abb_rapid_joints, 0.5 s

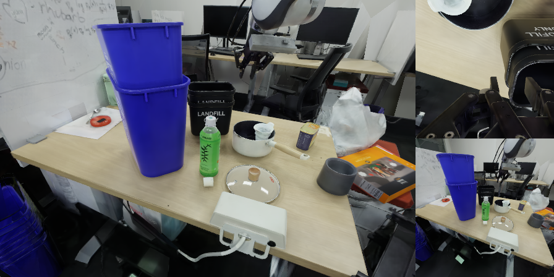R joints 16 28 -23 -96 8 143 22, 754 -75 276, 35 -12 -93, 52 85 8, 38. Camera 258 510 469, 65 -54 -53, -62 -78 3
MoveAbsJ [15.8,28.3,-23.4,-96.3,7.9,142.8,22.3], vmax, fine, tool0;
g_MoveTo 37.6;

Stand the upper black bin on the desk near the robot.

MoveAbsJ [14.4,40.1,-23.5,-81.5,9.4,139.0,25.4], vmax, fine, tool0;
g_MoveTo 38.4;
